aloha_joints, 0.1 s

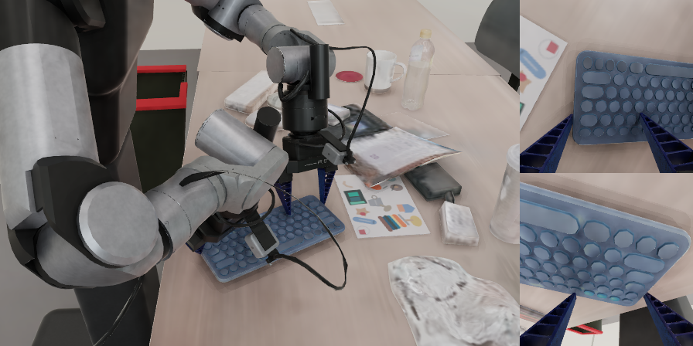R joints -22 -50 46 -120 -62 74 12, 175 -96 33, -14 34 -93, -74 -66 -14, 88. L joints -55 33 -62 -89 63 63 84, 349 -16 38, 5 -40 -92, -83 -52 19, 88. Camera 233 -767 647, 2 82 -57, 100 -4 -1
[-0.966, 0.577, -1.075, -1.551, 1.100, 1.104, 1.465, 0.85, -0.391, -0.873, 0.806, -2.096, -1.081, 1.294, 0.210, 0.85]

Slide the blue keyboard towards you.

[-1.008, 0.467, -1.069, -1.433, 1.128, 1.102, 1.555, 0.82, -0.353, -0.876, 0.769, -2.134, -1.024, 1.253, 0.309, 0.82]
